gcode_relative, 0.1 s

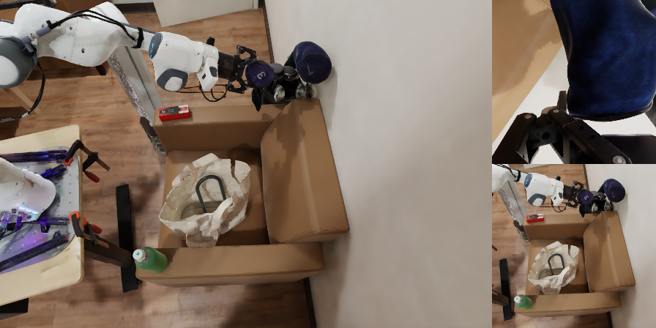R 877 84 366, 86 -6 -51, 46 51 73, 75. Camera 646 -557 1054, 13 44 -89, 96 -28 0

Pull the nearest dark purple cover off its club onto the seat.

G91 G1 X-2.5 Y-0.5 Z-0.1 A0.0 B0.0 C0.0 S36.9
